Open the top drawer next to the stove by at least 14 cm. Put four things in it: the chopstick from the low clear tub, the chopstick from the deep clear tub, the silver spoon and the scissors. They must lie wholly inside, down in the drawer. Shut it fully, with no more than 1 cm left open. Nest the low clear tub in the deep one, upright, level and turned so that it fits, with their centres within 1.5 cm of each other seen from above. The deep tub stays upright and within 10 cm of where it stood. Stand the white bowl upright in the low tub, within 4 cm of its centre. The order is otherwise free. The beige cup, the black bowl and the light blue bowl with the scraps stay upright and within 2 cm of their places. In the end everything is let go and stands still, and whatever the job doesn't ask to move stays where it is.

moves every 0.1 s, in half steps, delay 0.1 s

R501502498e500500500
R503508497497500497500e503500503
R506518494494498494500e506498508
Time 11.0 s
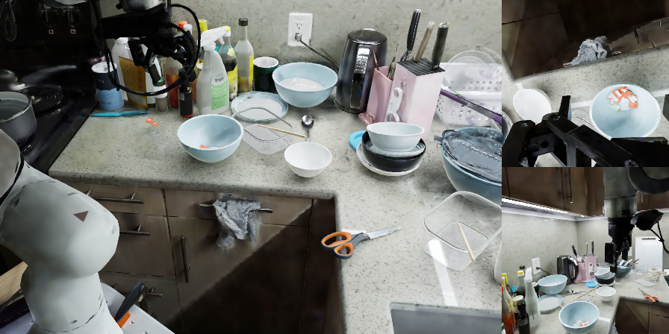C537 R458615476524597500410522537085e411531360

R512528489489498488500e510496514
R515540486485496482500e515496519
R518548483480494477500e519494525
R521556481478492472500e521494532
R523560482477492467500e524494537
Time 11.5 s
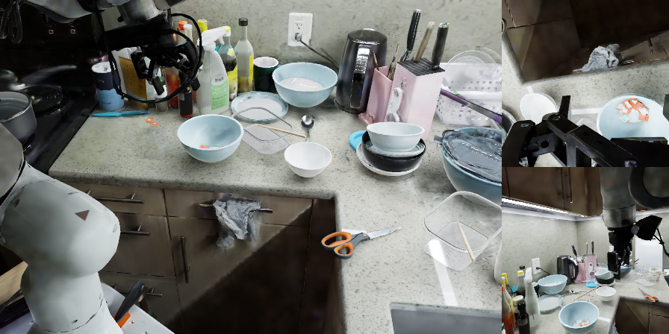C537 R460621473531595494411532532085e412530363

R524562483476488463500e526496542
R524564485475486460500e527496546
R525562489476482457500e526498550
R523562495477478455500e524500556
R520560502480472452500e523500560
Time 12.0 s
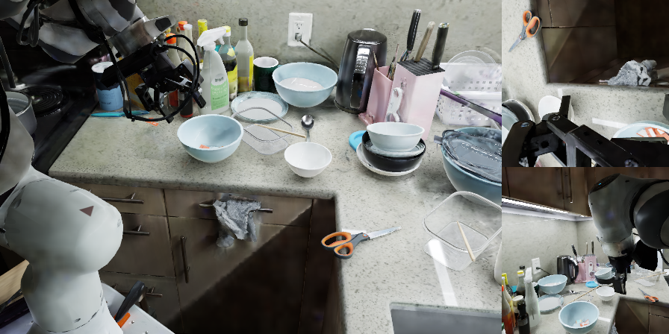C537 R465633470553583484419556517085e417529370

R516558509482466450500e522504562
R508556520486462451500e519506565
R499556529491456451500e517508566
R488554538494452454500e513510569
R475556545495446456500e508514572
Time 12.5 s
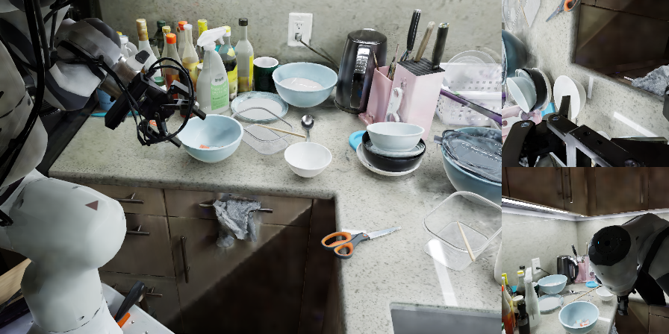C537 R467645473578562494438578493085e420530381

R461560550498442460500e506516573
R447562554501438465500e501520574
R430568555505436470500e497522575
R413570554505434477500e493524573
R398574549508432482500e488526570
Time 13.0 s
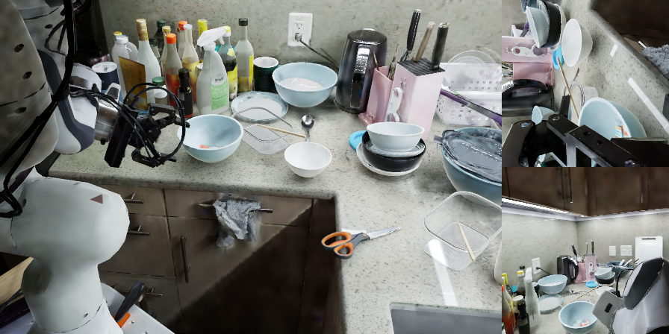C537 R458657482586543526464589472085e421533394

R385576543506430487500e485528567
R376580532507430492500e482530563
R372580520507432498500e480530561
R369580508505434504500e480530557
R367578497504438508500e477530551
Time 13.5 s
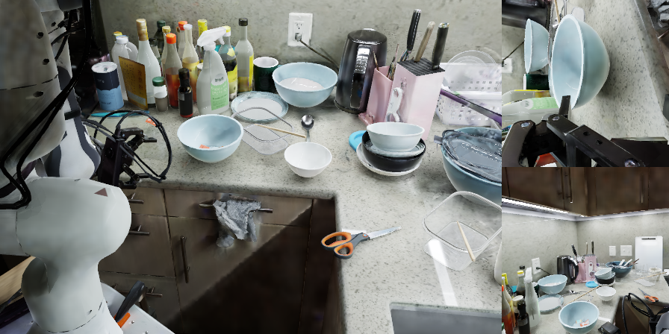C537 R436673489568539563484591462085e419538406

R370574486501442509500e477530547
R375568477501446511500e476528541
R383562471500450513500e478526537
R395554468500456515500e479524531
R410546467500462515500e481520526
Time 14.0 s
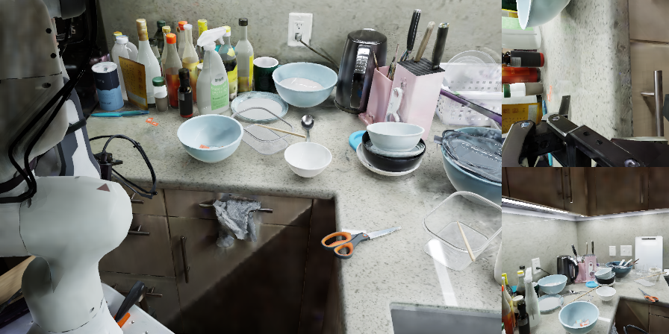C537 R413687485538544581493589455085e415543414

R424534469500470513500e485516520
R441524475501476511500e487512515
R459514485502484507500e491508510
R475504492503490505500e494504504
R486498498503494503500
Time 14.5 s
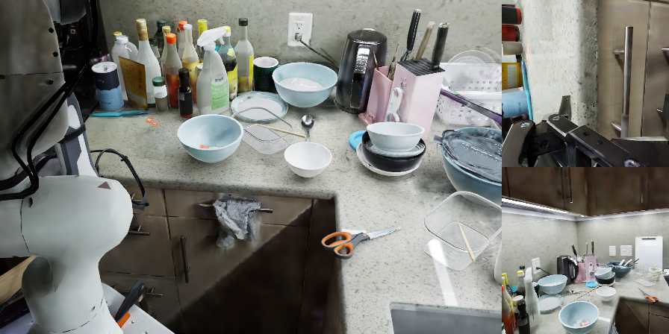C537 R401694480522548585495587452085e413546418

R489494501505496504500
R491492501506496502500
R491492501
R492494499
R494494500
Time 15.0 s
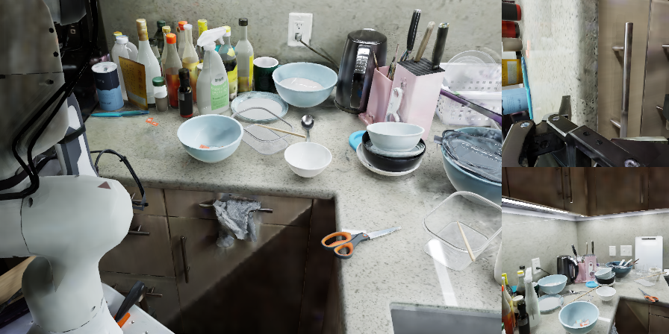C537 R400694480521547585495588452085e413546418

R496496499
hold
hold
hold
hold
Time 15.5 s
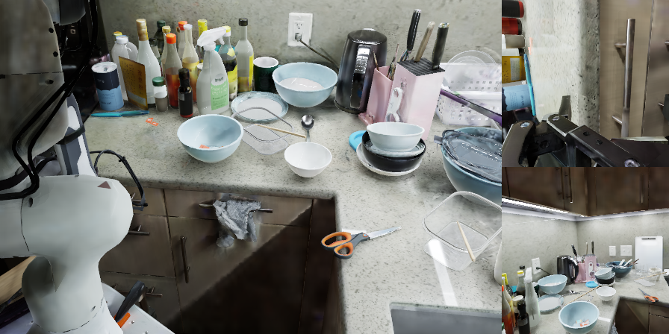C537 R400694480520546586495588454085e412547418

R501526517498502499460
R500552532497502501460
R500576546497502501460
R505576544497502501460
R511584552496504499460
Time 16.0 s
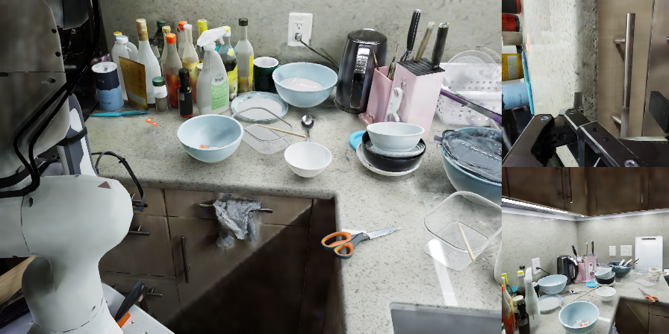C537 R399697483519546587495589454059e412550422

R514582555496504499469
R513576559498504499479
R512558548498502499488
R515548545
R516538541
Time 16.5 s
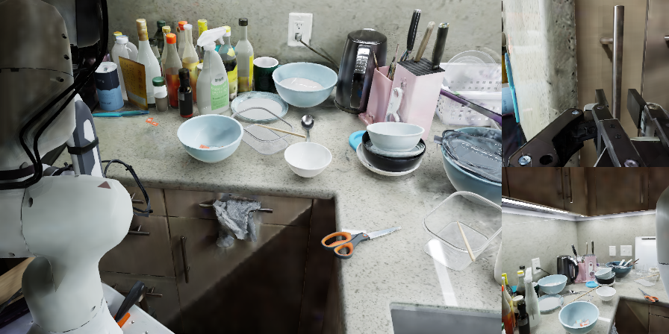C537 R399708490519547587494588454024e412560432

R518532542
R518528537e496524518
R519528533e495522515
R515524524494502498500
R510524522494502498500
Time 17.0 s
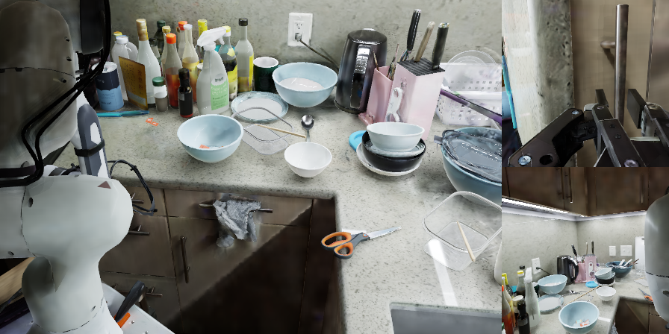C537 R401711495519545587494589455024e413564435

R508524521
R508522521
R509522518
R508520515494500498500
R508518513e485508501
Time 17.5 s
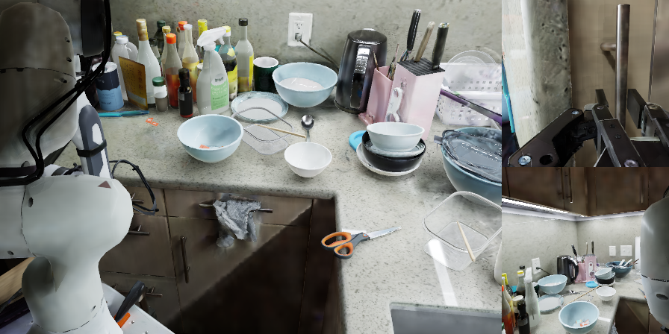C537 R401713497520545587494589455024e412565436

R508516513e481506500
R506516513
R505514512
R505514510494502500476
R508514509494502500476
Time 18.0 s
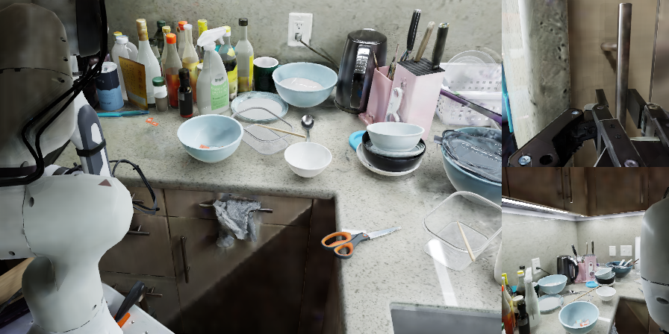C537 R401714498519545587495589455023e410566436

R508512509496502501478
R508504513498502499488
R508504513498502499488
R508504513498502499488
R508504513
R508504513
R508504513
R508504513
R508504513
R508504513
R508504513
R508504513
R508504513
R508504513
R508504513
R508504513
R507502485
R503500459
R499498430489502501490
R496498402483502501490
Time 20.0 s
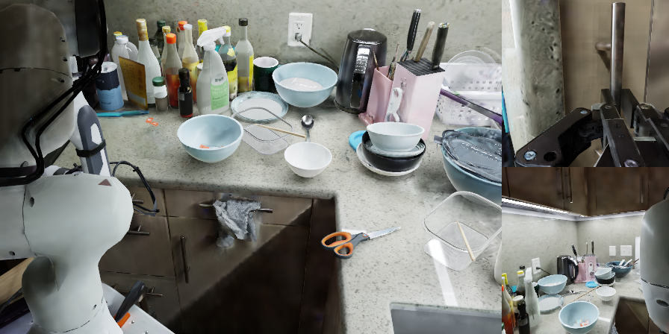C537 R401715497519546586495588454012e410566436

R495500385466502502490
R493500376453504504490
R493502376442504504490
R492502380436502505490
R494504387435502506490
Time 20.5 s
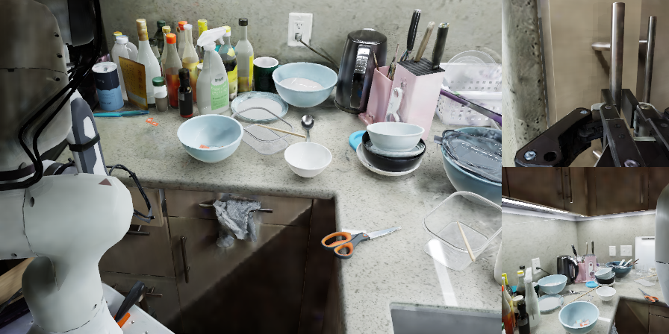C537 R400715484518561577493579439012e410559430

R494504393435502506490
R493506397435502506490
R494508399435502506490
R495508398441502506490
R493508397448502506490
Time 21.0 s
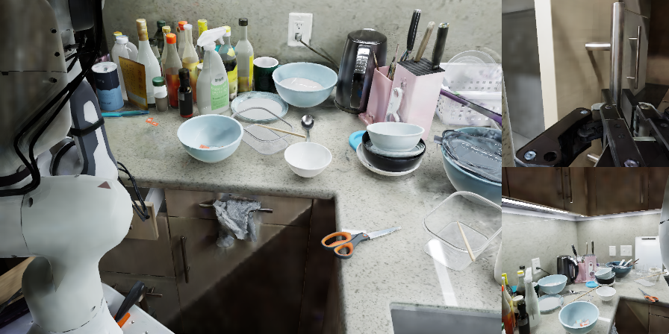C537 R398714470516584552491554416012e415551423

R495510417461500504490
R495510418470500503490
R497510419476500503490
R496510415478500503490
R495510423480500502490
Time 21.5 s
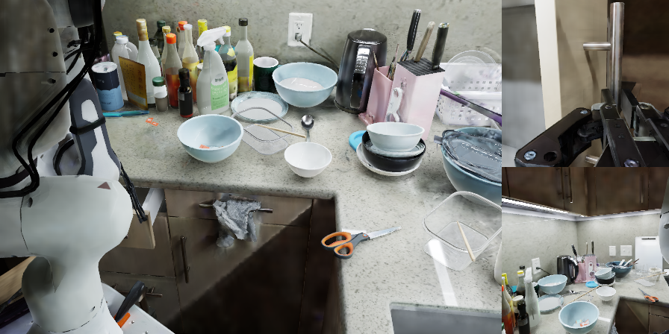C537 R397714462515591539490541409012e416549422

R497510424480500502490
R496510427483502501490
R497510430483502501490
R497510430483502501490
R497510430483502501490
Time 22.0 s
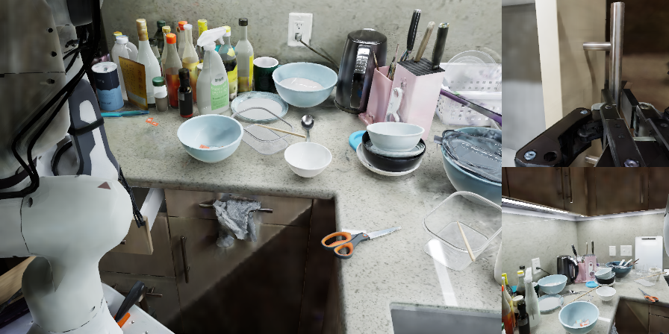C537 R397714458514592537490538408012e416548421

R497510432483502501490
R496512434485502501490
R498512441485502501490
R499512445485502501490
R498512447487502502490
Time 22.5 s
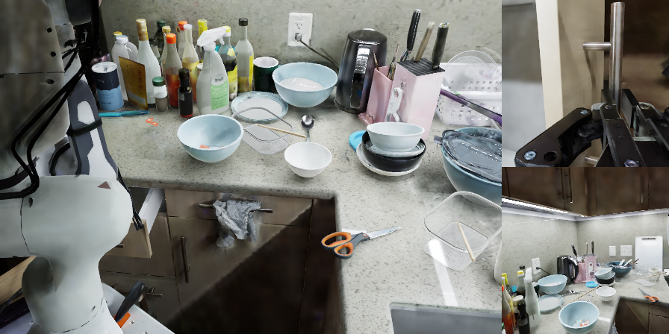C537 R396714455514592535490537408012e416547420

R498512447487502502490
R498512447487502502490
R498512447487502502490
R498512447487502502490
R498512447487502502490
R498504472493502502514
R500498500500500500511
R497472491500500500511
R490446484
R489416475499502502500
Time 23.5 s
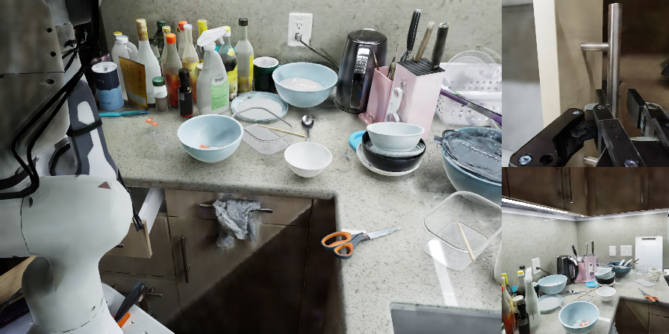C537 R397714454514593535490537407023e416546419

R488390471497502501500
R507366490494512506500
R530352512491522510500
R552350534487532515500
R567350547484538518500
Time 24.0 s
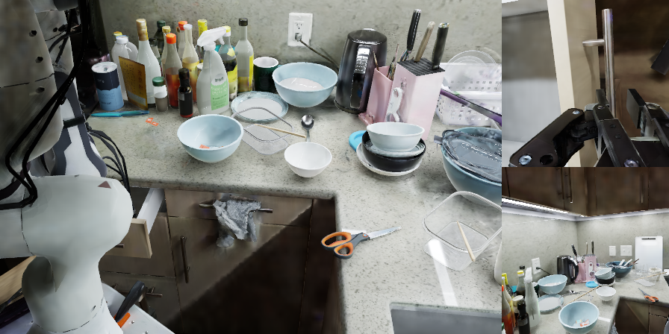C537 R396699453515595528481531407023e418538404

R575352554481542521500e538448309
R565382540483534520500e531462344
R571372546480538523500e540470349
R586362553477544526500e549478360
R569382539480534523500e544484382
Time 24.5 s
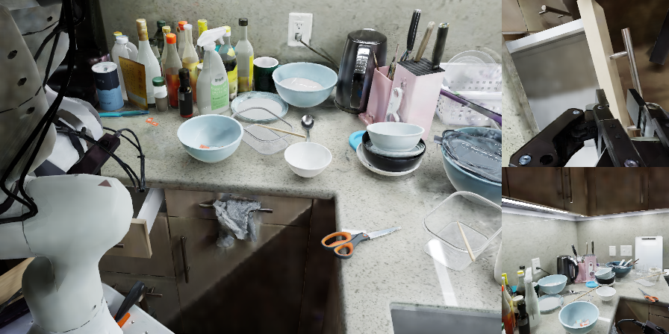C537 R405684461515597518462523410023e422531386

R572374544479536527500e549488400
R577378554481534527511
R586384567482534524511
R584412567486526517509
R579436563489520513500
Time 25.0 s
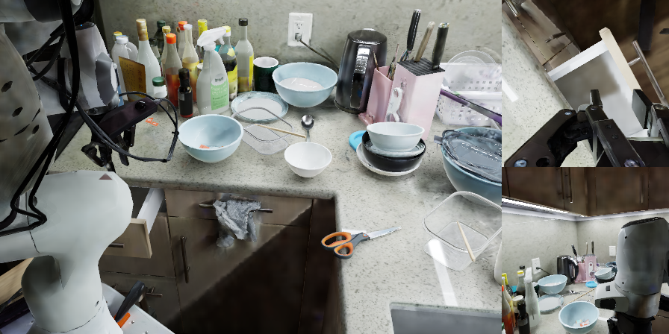C537 R421664471506600504439506421034e428529374

R573456559491516510500
R555476545494510506500
R563486547494506504500
R568492551495506503500
R581492555495506503500
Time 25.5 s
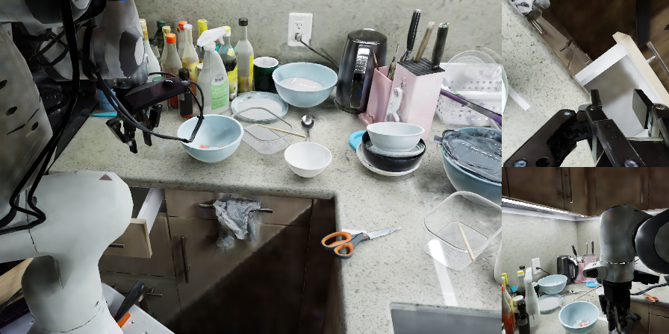C537 R433657478502600500431502428034e430530376

R568494549495504503500
R572494550497504503500
R576494552497504503500
R585494555
R569494545497502503500
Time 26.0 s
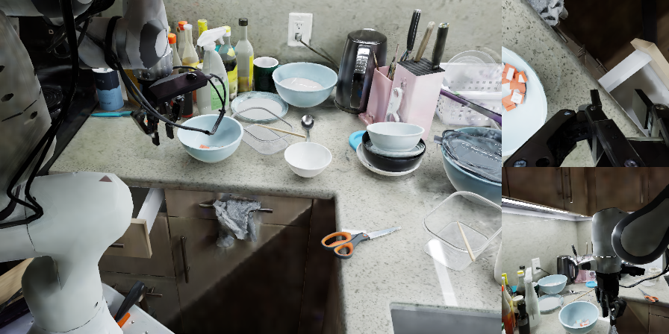C537 R446656485503600498428501431034e429531384

R574496545497502503500
R577496548497504503500
R587494551497504501500
R572496544
R576496545497502501500
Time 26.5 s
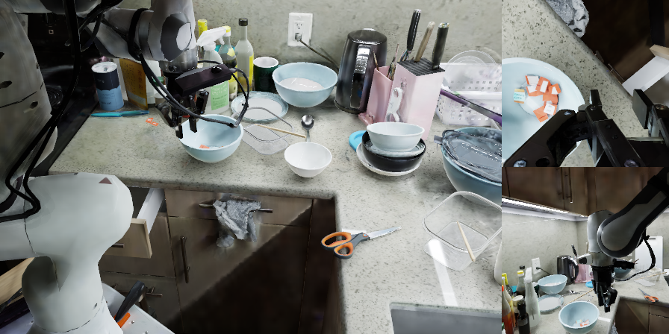C537 R460655491504600497425501434034e429532391

R578498546497502503500
R589496550499504504500
R574498543
R578498544499502504500
R580498545499502504500
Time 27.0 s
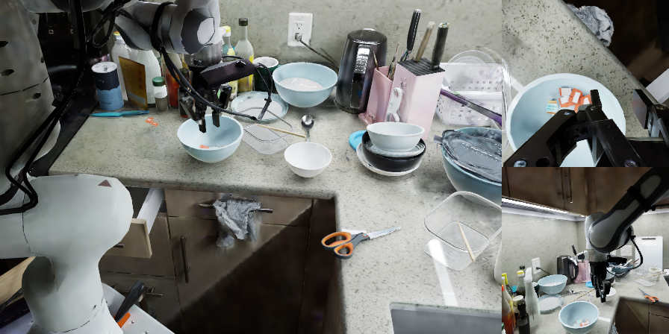C537 R473655497504600496423501436034e430535400

R590498548499502504500
R575498541
R579500542499502504500
R583500543499502504500
R592500546499502502500
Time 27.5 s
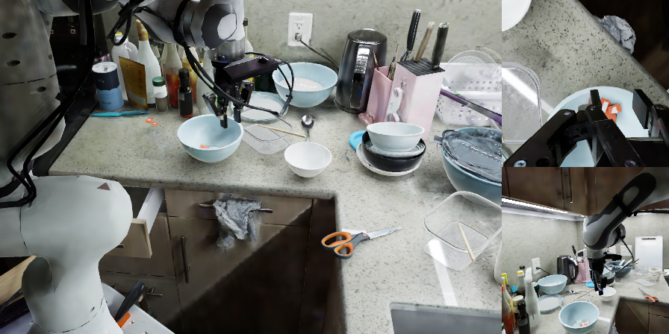C537 R486654502505600495421500439034e432539408

R575500541
R580502540499502504500
R583502541
R595500545501502504500
R580502540
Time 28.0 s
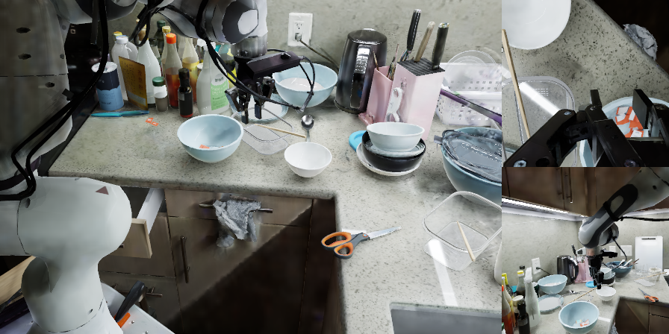C537 R500654506505600493419500442034e436545416

R581504541501502503500
R583504541
R587502545501500504500e556562547
R576504539e554556540
R570504537503500505500
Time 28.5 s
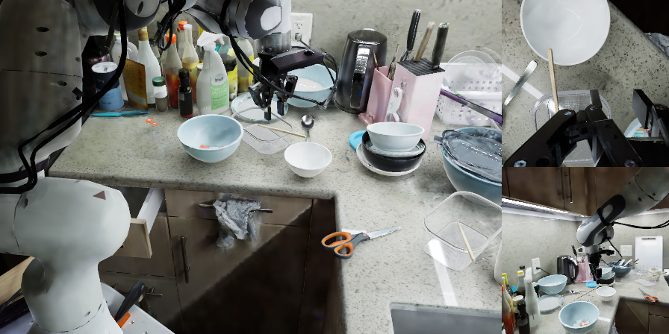C537 R514654510506600492417501444034e441552423

R560506534
R552504535
R544504533502498507500
R538504531502498507500
R533504529504498506500
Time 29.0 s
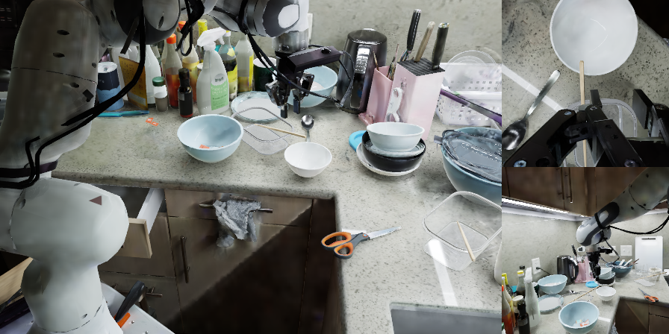C537 R524654513507599491416501446034e447558427

R529504526504498506500
R524504524504498508500
R522502522504496508500
R524502522504496508500
R520502521506496506500
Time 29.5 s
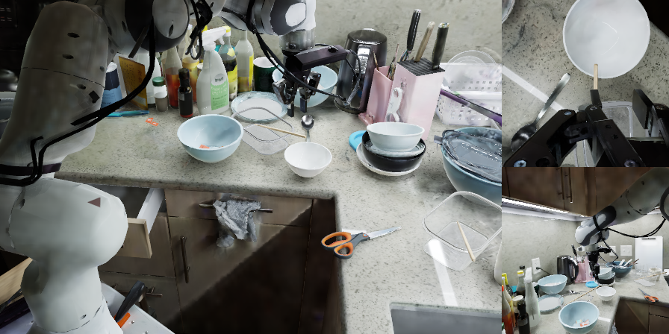C537 R529654515507599490415501447034e449562430

R515504519506496506500
R508504515506496508500
R504504514506496508500
R504502514506496508500
R504502514506496508500
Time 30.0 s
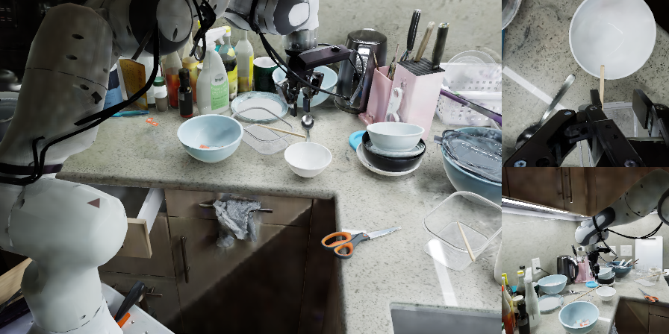C537 R530654515507599490415501447034e451564430

R505502510504496506500
R504502506
R501502504
hold
R497500503
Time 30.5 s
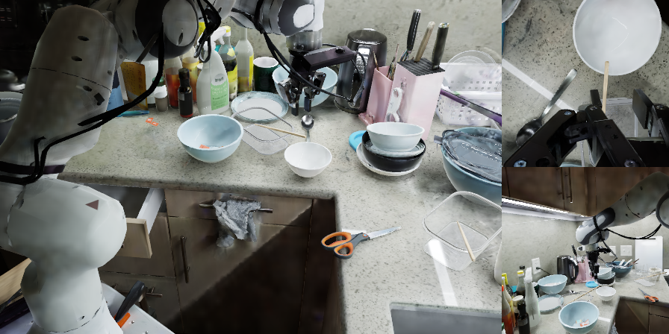C537 R531654517504600493416499445034e453565430

hold
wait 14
R499522497
R497544501
R497564503
R498578508501498498500
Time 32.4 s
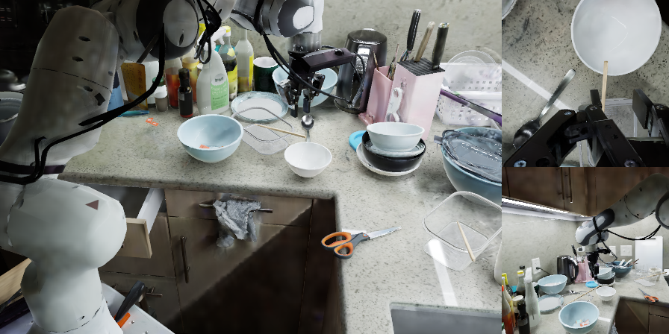C537 R531657516504600492416498445034e453566431

R499580510
R498572512
R498560512
R498538512506498500500
R498530512506498500500
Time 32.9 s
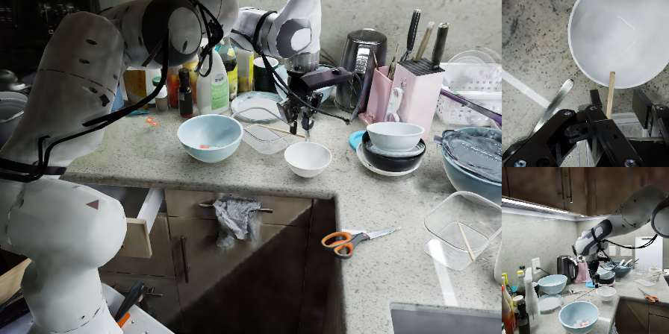C537 R531669516504599490416498445034e453571434

R497524510506498500500
R497524510506498500500
R497526510506498500500
R497528510506498500500e512502495
R497528510506496500500e512502495
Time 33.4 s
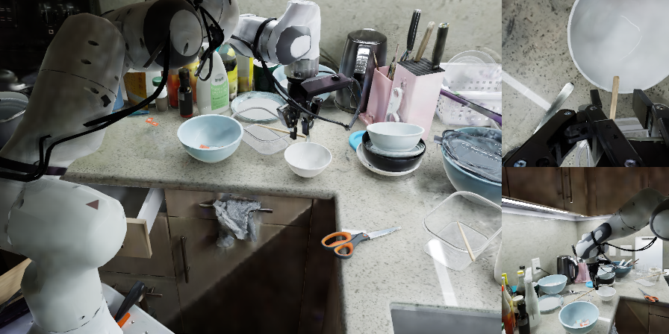C537 R531673516505599490416498445034e454572434

R499526508506498500500
R504518506
R505512504
R504508506
R503506505
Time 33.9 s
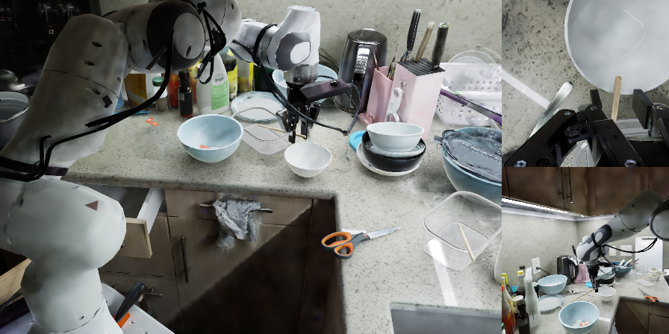C537 R530676516503600491416498445034e454572434

R503506505
R503506505
R503504503
hold
hold
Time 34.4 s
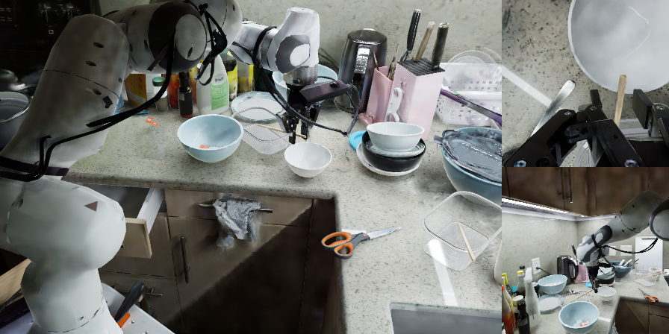C537 R531677517504600493417500445034e455572434

R499496497
R499496497
R497496497
R497496497
R496496499
R496496499
R498496499
hold
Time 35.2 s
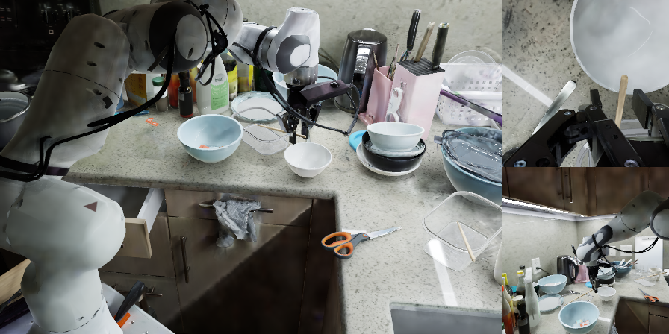C537 R531677517505600493417500444034e455572434

hold
hold
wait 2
R500500500499500502466
R500500500499500502466
R500500500499500502469
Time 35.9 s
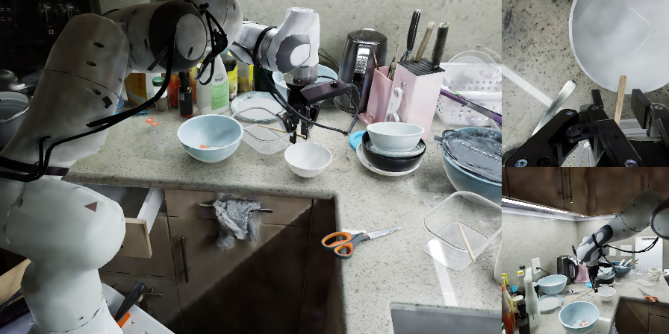C537 R531677517505600493417500444027e455572434

R500500500499500502478
R500500500499500502487
R500500500499500502494
R500500500499500502495
R500500500500500500495
hold
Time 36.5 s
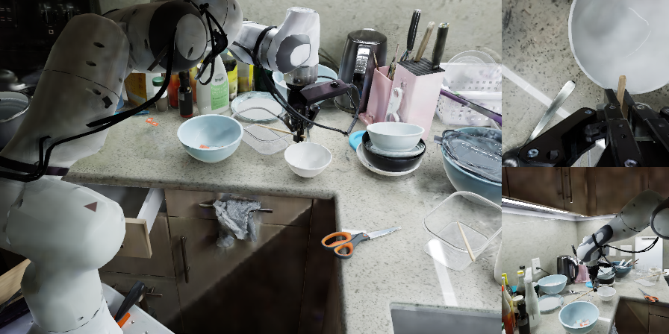C537 R531677517504600493417500444006e455572433

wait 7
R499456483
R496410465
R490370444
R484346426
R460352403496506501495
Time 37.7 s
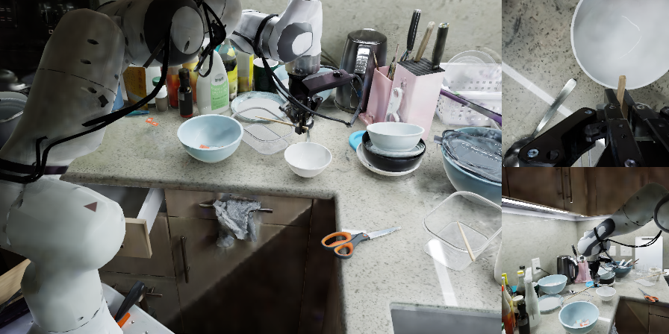C537 R532666515505600494417501445005e454566430

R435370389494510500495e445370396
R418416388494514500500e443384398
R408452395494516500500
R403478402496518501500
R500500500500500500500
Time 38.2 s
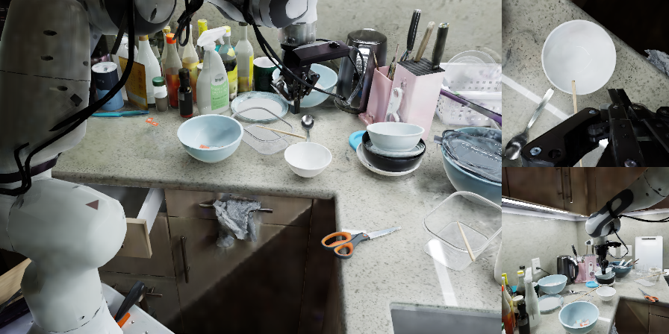C537 R524645499504599490413499451000e447549417

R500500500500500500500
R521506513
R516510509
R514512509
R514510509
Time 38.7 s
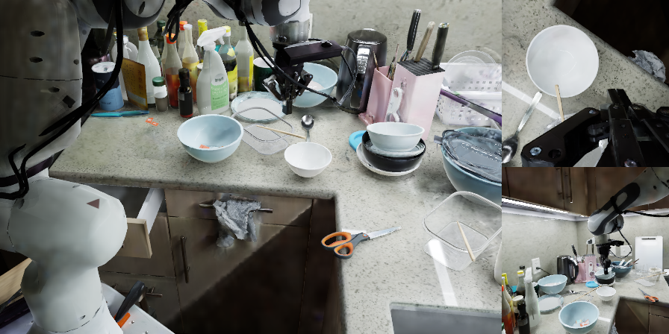C537 R520643497503599490412498453000e445545413

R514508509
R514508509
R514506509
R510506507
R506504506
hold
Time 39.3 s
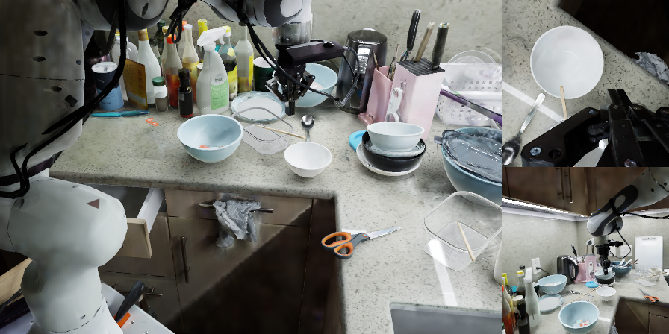C537 R522644498504599489412499452000e445546414

hold
R496498501
R494496498
R495498496
R495498496
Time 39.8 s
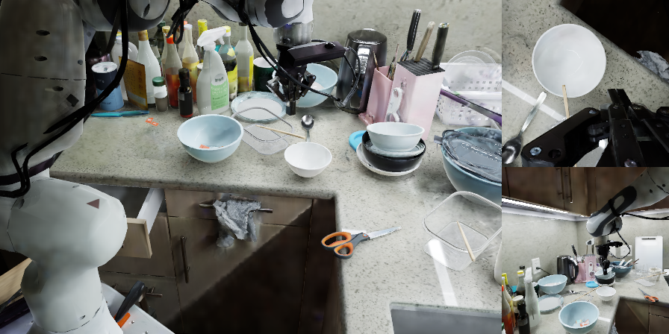C537 R522644498504599490412498452000e446547415

R504518514500498500534
R513536531500498500534
R523556547501496498531
R533570561501494498522
R539578567501494496514
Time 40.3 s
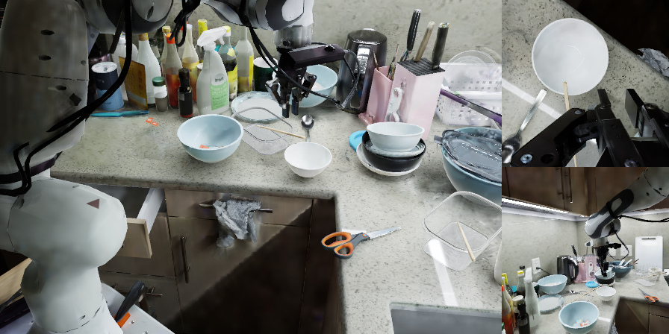C537 R523648501503599490413498451024e447550418

R544578573503494497505
R544578573505494497500
R544576573505494497500
R537554556505496497500
R532554546
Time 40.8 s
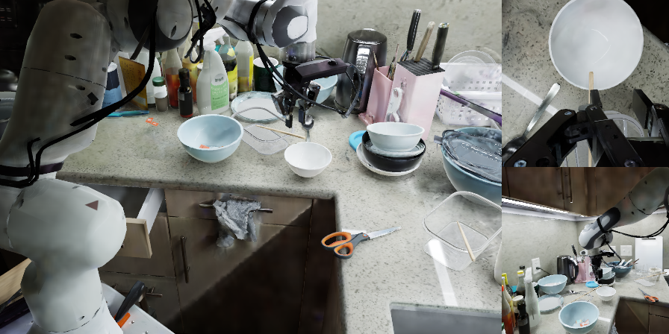C537 R528661511504599490415498448034e451561427

R526552538
R523552533
R519540527
R514538521
R512534516
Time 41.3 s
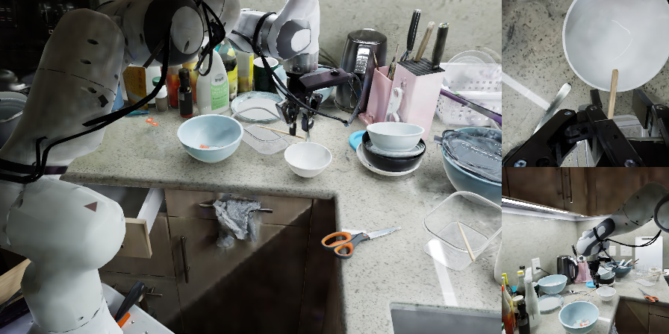C537 R531669515505599489415499447034e454568432

R510532514e521514498
R509530511e522512497
R512526510
R515524507
R513524504
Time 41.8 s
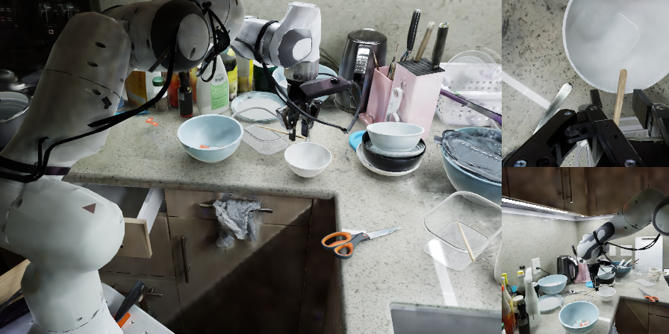C537 R531674516503600491415498447034e456571432

R513522506
R511518506
R511514506
R511508506
R511506506
